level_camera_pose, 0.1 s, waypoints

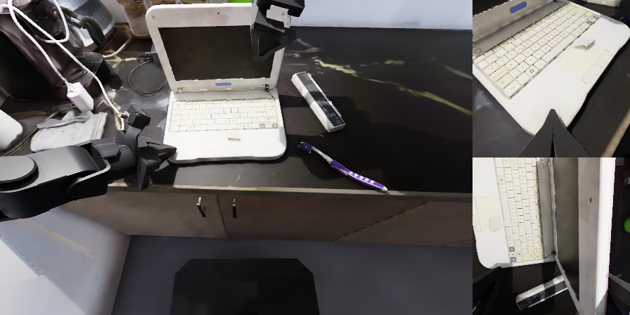R 39 210 378, -24 95 20, 3 -20 98, 100. L -140 375 235, 61 56 56, 68 0 -73, 0. Base. Camera 407, -1 86 50, 100 1 0
R510552345476595520503480598100 L465594309561556556568500427000 B500500500

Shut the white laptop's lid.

R510554333481597515501485599100 L465595309560557556568500427000
